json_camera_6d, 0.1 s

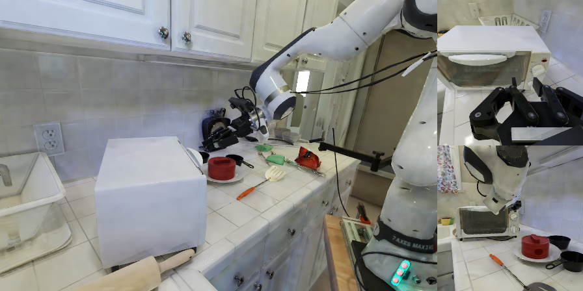R -38 -1 761, -86 46 -19, -36 -29 89, 40. Camera 417, 6 -95 -30
{"arm": {"position": [-0.038, -0.001, 0.761], "rotation": [-0.353, -0.836, -0.420, -0.357, -0.295, 0.886], "gripper": 0.040}}

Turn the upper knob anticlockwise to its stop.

{"arm": {"position": [-0.053, -0.007, 0.768], "rotation": [-0.376, -0.881, -0.288, -0.366, -0.145, 0.919], "gripper": 0.040}}
